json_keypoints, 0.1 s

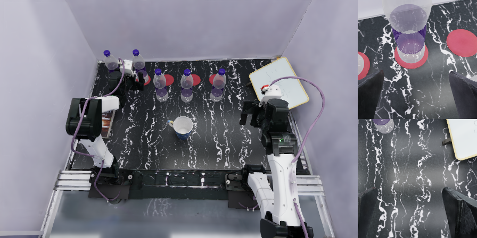R 226 -298 248, 86 2 -51, 2 -100 0, 91. L 493 259 128, 94 -19 -27, -20 -98 1, 90. Camera -214 -38 958, 49 5 -87, 6 -100 -3
{"right": {"points": [122.5, -300.6, 309.4, 224.3, -242.4, 248.3, 227.0, -353.2, 247.7]}, "left": {"points": [380.1, 282.4, 159.8, 482.6, 205.5, 127.9, 504.2, 313.2, 127.1]}}

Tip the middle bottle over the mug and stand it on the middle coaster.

{"right": {"points": [122.4, -300.6, 309.2, 224.2, -242.5, 248.1, 226.8, -353.3, 247.7]}, "left": {"points": [350.9, 271.3, 170.4, 451.0, 189.8, 141.8, 477.4, 297.4, 141.9]}}
